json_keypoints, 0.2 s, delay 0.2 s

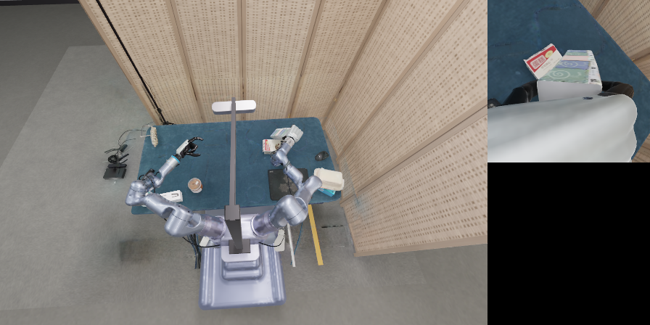R 552 -331 254, 53 27 -81, 70 -67 24, 66, tips 1 88 127, -9 141 145, -18 87 88, -34 86 78, -51 86 70. L 452 201 300, -13 -98 17, 99 -14 -4, 94, tips -8 76 134, 0 155 141, 15 85 91, 30 85 78, 46 87 67. Camera -184 -21 1300, 46 -2 -89, -5 -100 0
{"right": {"points": [489.1, -362.4, 351.3, 522.2, -301.8, 244.2, 582.2, -359.3, 264.5], "thumb": [0.9, 87.6, 127.4], "index": [-9.5, 141.2, 144.8], "middle": [-17.6, 87.3, 87.8], "ring": [-33.5, 86.2, 77.9], "little": [-50.5, 85.7, 70.3]}, "left": {"points": [467.0, 318.1, 280.1, 507.7, 193.0, 298.1, 395.3, 208.5, 302.1], "thumb": [-7.8, 76.0, 134.3], "index": [0.5, 155.2, 140.8], "middle": [15.1, 84.5, 91.1], "ring": [29.6, 85.5, 77.6], "little": [46.1, 87.3, 67.1]}}

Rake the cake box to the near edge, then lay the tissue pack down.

{"right": {"points": [439.2, -349.7, 335.2, 494.5, -298.4, 239.7, 521.7, -327.6, 248.5], "thumb": [0.8, 86.8, 128.2]}, "left": {"points": [466.9, 318.0, 280.3, 510.1, 192.6, 298.0, 392.8, 208.7, 302.3], "thumb": [-7.8, 76.6, 134.0], "index": [0.6, 154.7, 140.9]}}
